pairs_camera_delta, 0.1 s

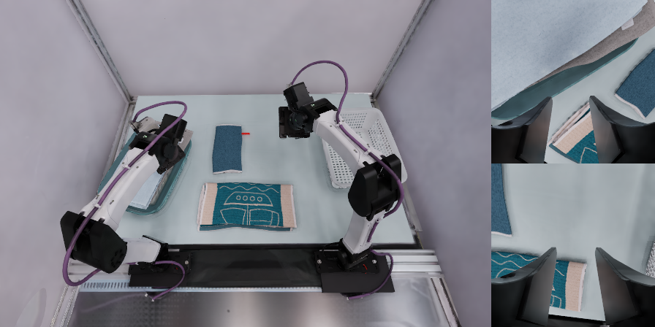R 155 -101 946, -8 -3 100, 100 -3 8, 47. L -256 -9 882, -38 -3 92, 73 -62 28, 46. Camera 943, -2 -51 -86

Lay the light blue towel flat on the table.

R: position x=-74 y=+1 z=+40 rotation rx=+1.3 ry=+0.7 rz=+4.2 grip=-1 | L: position x=-65 y=+49 z=-20 rotation rx=+0.7 ry=-9.0 rz=-11.5 grip=+1
